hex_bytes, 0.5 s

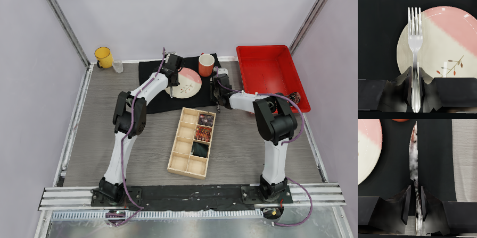R 175 889 638, -6 64 76, 100 0 8, 18. L -55 850 693, -4 72 69, 100 1 5, 9. Camera 911, -1 87 48, 100 2 0

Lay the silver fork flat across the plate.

8C27FB69E7FE8037FDFFF7AC8AE943783801863FFF
